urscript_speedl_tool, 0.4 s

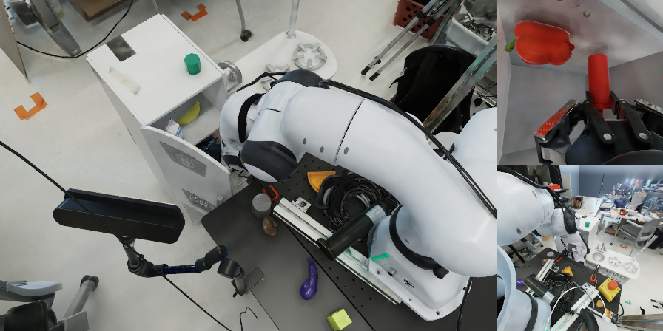R -228 1125 599, -84 45 29, -32 2 -95, 33. Camera 1212, -2 90 44, 100 2 0

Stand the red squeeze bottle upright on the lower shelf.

speedl(in_tool([0.001, -0.001, -0.001, 0.00, 0.00, 0.00]), a=5)
rq_move(255)
